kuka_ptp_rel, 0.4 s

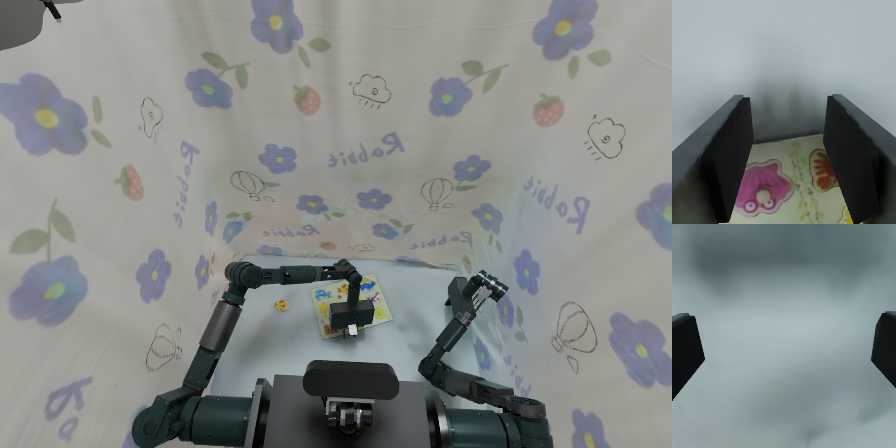R joints -68 105 121 -115 -27 127 48, 422 -405 77, -4 5 -100, -100 0 4, 80. L joints -20 107 44 -67 31 -67 -68, 324 -10 85, -29 3 -96, -20 98 10, 34. Camera -71 21 1251, 62 3 -79, 5 -100 0

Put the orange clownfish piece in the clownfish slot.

R: GRIP(79.9)
L: PTP_REL {A1 -3.68, A2 0.02, A3 7.99, A4 -5.73, A5 -11.12, A6 2.87, A7 2.23}
L: GRIP(33.8)
